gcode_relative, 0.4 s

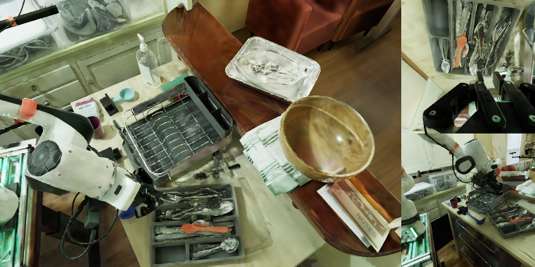R 574 -175 240, 46 -8 -88, 7 100 -5, 20. Camera 636 -406 960, 13 49 -86, 97 -25 1

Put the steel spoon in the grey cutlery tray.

G91 G1 X-0.2 Y-0.4 Z0.4
